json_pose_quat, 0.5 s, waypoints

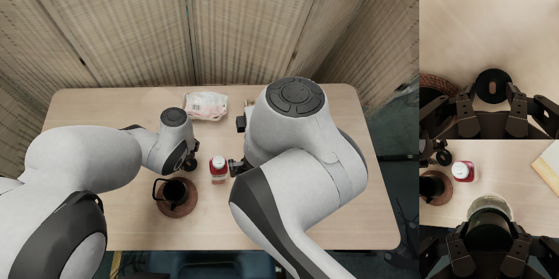R 352 -109 332, 0 0 -100, 16 -99 0, 61. L 479 104 41, -2 1 -100, 78 -63 -2, 46. Camera 177 -23 901, 42 5 -91, 5 -100 -3
{"right": {"position": [0.352, -0.109, 0.332], "rotation": [0.001, -0.997, -0.080, 0.000], "gripper": 0.061}, "left": {"position": [0.479, 0.104, 0.041], "rotation": [0.009, -0.903, -0.429, 0.007], "gripper": 0.046}}

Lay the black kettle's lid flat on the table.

{"right": {"rotation": [0.000, -0.997, -0.080, 0.000], "gripper": 0.021}, "left": {"position": [0.475, 0.104, 0.136], "rotation": [0.001, -0.903, -0.430, 0.005], "gripper": 0.085}}
